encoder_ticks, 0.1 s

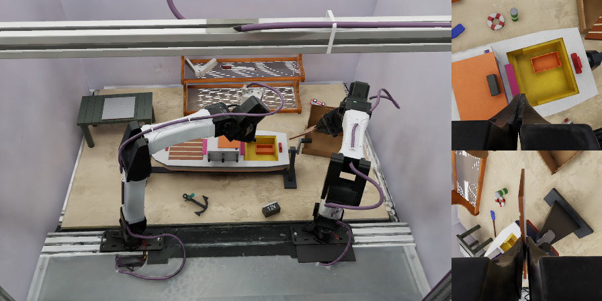R joints -20 67 65 -52 -21 50, 291 -318 216, 62 15 -77, -67 -41 -62, 5. L joints -68 101 99 -48 -37 -36, 248 -71 239, 75 -25 -62, -31 -95 0, 0. Camera -638 29 1172, 66 -2 -75, -4 -100 0
1822,2814,2787,1454,1810,2611,5,1280,3201,3179,1500,1629,1638,0

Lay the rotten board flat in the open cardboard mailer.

1803,2761,2649,1640,1924,2740,0,1280,3201,3179,1500,1629,1638,0
